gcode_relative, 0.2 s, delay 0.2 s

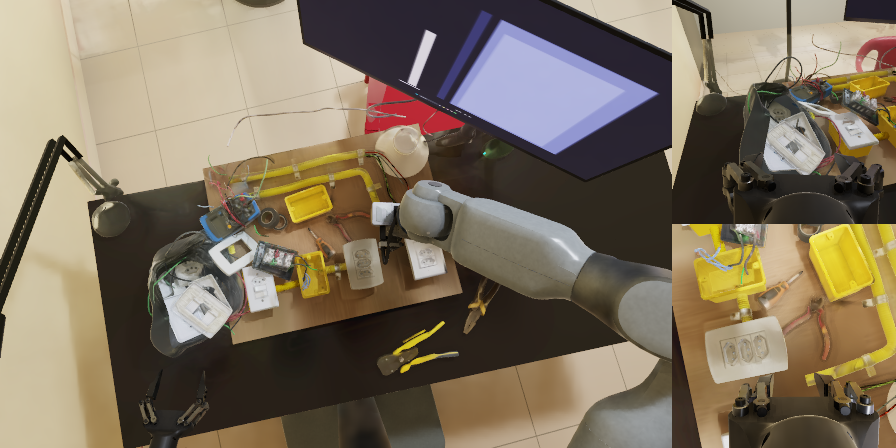R 495 -160 109, 2 16 -99, 97 -26 -2, 52. L 306 329 174, 80 -23 -56, -28 -96 0, 89. Camera 414 -28 1111, 13 -4 -99, -25 -97 0

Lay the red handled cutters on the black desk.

T1 G91 G1 X20.0 Y23.4 Z-12.2 A-0.2 B-0.4 C-5.7 S51.0
